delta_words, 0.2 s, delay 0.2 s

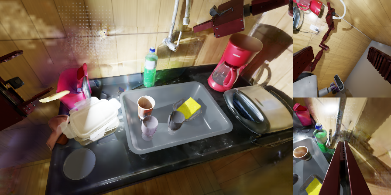R 222 228 586, -73 56 39, 36 -17 92, 0. L -250 223 252, 87 -36 33, -46 -82 33, 89. Base. Head -9 48. Camera 529, 5 75 66, 100 -7 0

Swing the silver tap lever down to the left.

R left 19 down 12 away 7 tipaway 0 L right 0 tipaway 0 close 1 B500500499 E501500
